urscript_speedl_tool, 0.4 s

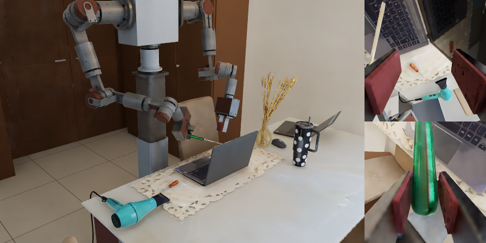R 33 668 1619, 29 78 55, -24 62 -75, 22. L 201 610 1566, -20 93 -30, 40 -21 -89, 45. Base. Camera 882, 0 34 94, 100 0 0

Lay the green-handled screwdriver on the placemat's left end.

speedl(in_tool([0.000, 0.000, 0.000, 0.01, 0.00, 0.00]), a=5) # right
rq_move(210) # right
speedl(in_tool([-0.133, -0.166, 0.053, -0.06, -0.13, 0.70]), a=5) # left
rq_move(116) # left
set_base([0.000, 0.000, 0.000])
